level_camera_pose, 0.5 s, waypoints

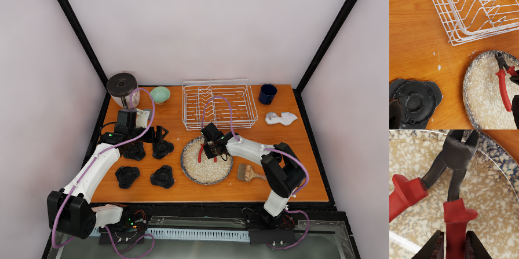R 66 913 467, -13 92 38, 91 -4 41, 14. L -177 767 481, 49 68 55, 87 -36 -34, 89. Camera 967, -2 84 54, 100 2 0
R517728367487592538591496541014 L456692370549568555587464466089

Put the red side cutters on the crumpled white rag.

R539718363480583552598520507000
